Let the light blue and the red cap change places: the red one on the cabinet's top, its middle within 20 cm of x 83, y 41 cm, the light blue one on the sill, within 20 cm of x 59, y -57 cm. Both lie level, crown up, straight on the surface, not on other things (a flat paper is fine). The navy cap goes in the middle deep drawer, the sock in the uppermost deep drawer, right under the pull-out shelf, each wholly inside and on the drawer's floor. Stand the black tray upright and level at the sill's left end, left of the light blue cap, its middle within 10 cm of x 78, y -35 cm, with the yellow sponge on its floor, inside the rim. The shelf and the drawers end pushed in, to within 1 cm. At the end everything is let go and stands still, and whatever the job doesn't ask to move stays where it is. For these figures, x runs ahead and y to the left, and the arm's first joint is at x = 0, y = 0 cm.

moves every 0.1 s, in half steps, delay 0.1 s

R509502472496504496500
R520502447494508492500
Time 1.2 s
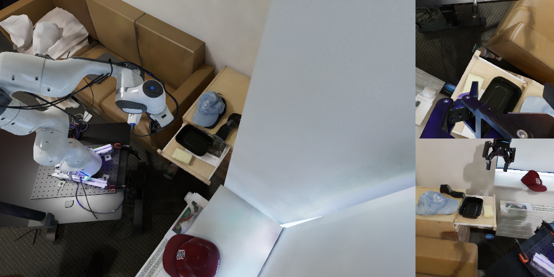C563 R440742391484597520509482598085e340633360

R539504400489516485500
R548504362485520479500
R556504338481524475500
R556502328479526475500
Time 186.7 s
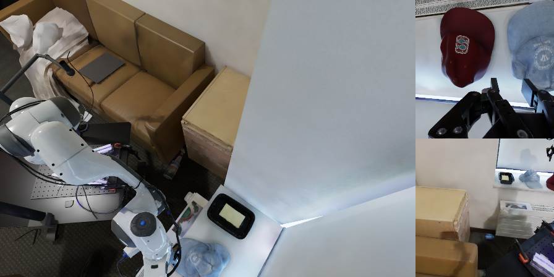C563 R467747229512593464569518570038e378649331

R466544330517516485505
R469548340517514485507e525590395
R473550353517514487500e521596399
R481560381516512491505
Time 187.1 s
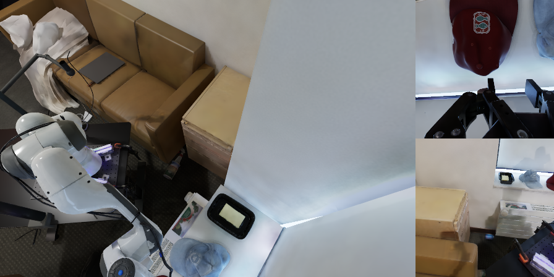C563 R464748200522592467575506565048e381661315

R490568403514510493500
R497584428514506499500
R501598442512504501500
R500594458512504503500
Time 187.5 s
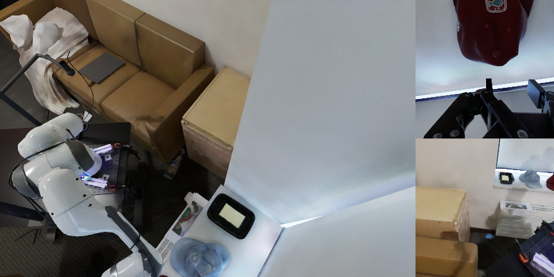C563 R466755187525591468577501564050e384673306

R497586470510504504500
R489562483510504504500
R480540493510504504500
R474526499512506505500
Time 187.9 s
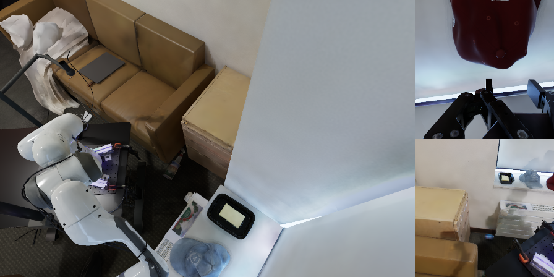C563 R469763183526591468576501564050e386682301

R468520503512506505500
R466520504512506505500
R464524506512506505500
R470522505510506504500
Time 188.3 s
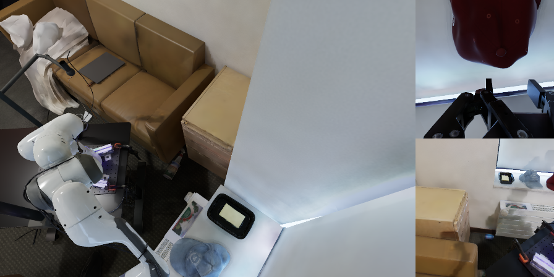C563 R469764183525592469577501564050e387684300

R480516505506504502500
R492510506
R500504506
R500502506
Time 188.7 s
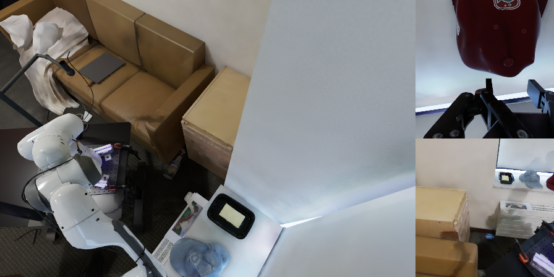C563 R465766183524593472578499563050e386684300

R498500504
R498500504
R496500502
R496500502
R498498502
R498498502
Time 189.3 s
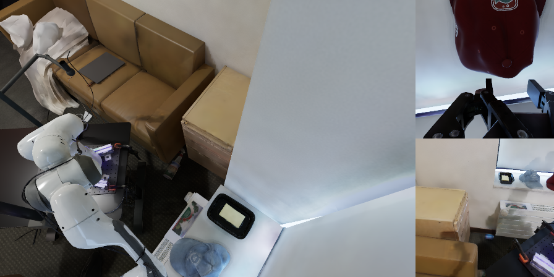C563 R466766183524593472578499563050e386684300

R498496502
R498496502
R498496502
R498512502
R496528500
R496542500
R498552498
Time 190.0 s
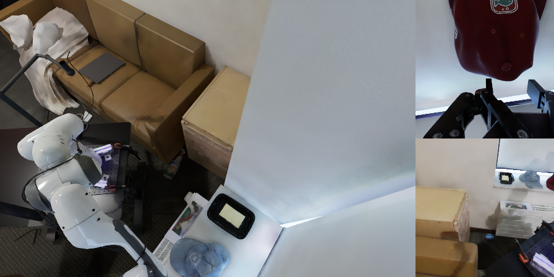C563 R465768184523593472578499562050e386684300

R500550496
R504546494
R506536492
R508528490
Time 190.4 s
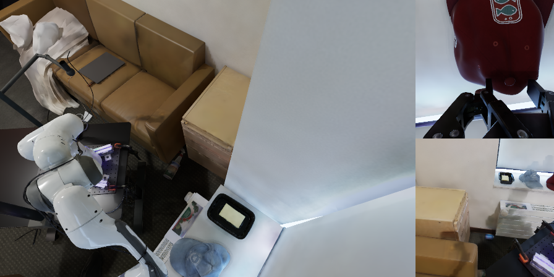C563 R464775185522594473578500562050e386685300

R510518490498498498460
R510512490498498498460
R510508490498498498460
R510508490498498498462
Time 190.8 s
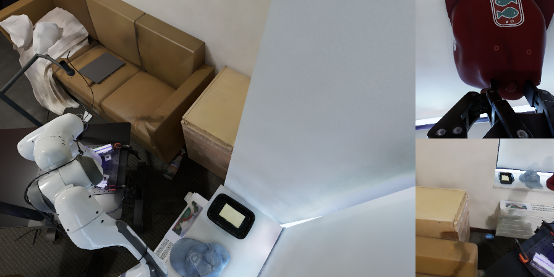C563 R464776185522594473578500562033e386686299

R510508490498498498472
R510508490498498498480
R510508490498498498483
R508508490500498498483
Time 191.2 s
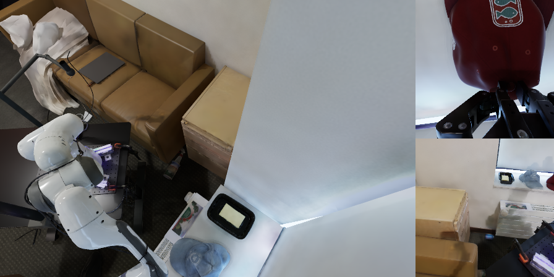C563 R464776185522593472578500562017e387686299

R506486492500498498483
R502464496
R500452498
R498442502
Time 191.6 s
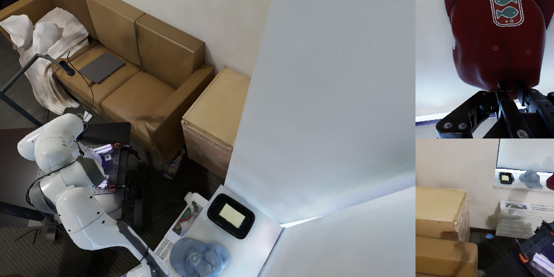C563 R466775183524593471578500563017e387687299

R494450506
R490460508
R488470509
R485474511
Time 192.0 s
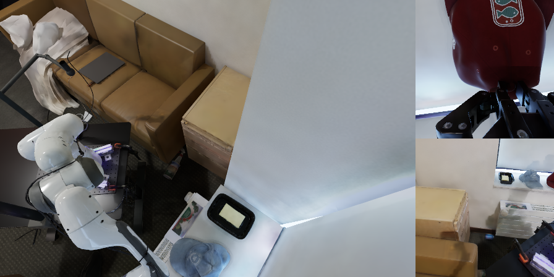C563 R467771182524592470578500563017e387687299

R485476511
R487476511
R487478511
R490484510
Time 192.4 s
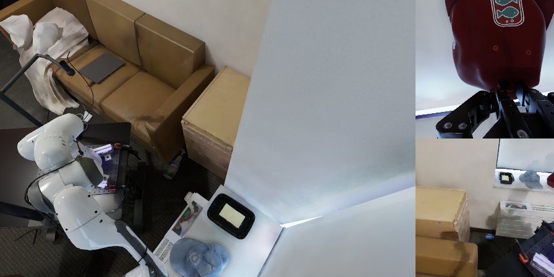C563 R466770183524593471578499563017e386686299

R492492508
R494502508
R496508506
R498508506
